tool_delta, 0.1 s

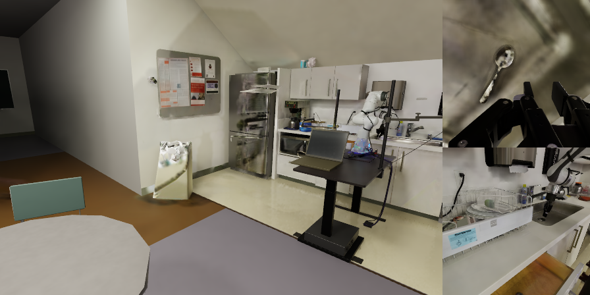R 1997 562 3062, -23 95 19, -97 -22 -5, 28. Camera 587, 0 23 97, 100 0 0

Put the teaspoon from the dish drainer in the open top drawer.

R487467535503507527499
